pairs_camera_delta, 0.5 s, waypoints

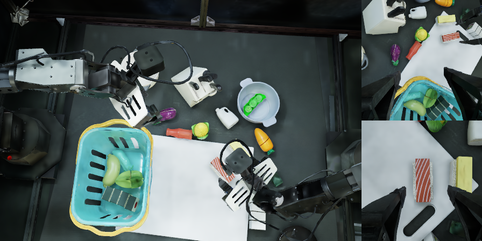R 134 138 909, -39 -19 90, 75 -63 19, 59. L -67 -32 764, 51 19 84, 49 74 -46, 64. Camera 980, 0 -29 -96

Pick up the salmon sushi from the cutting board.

R: position x=+0 y=+15 z=+48 rotation rx=-0.6 ry=+0.1 rz=+0.5 grip=-1 | L: position x=+22 y=+13 z=+12 rotation rx=-13.6 ry=-15.6 rz=-25.2
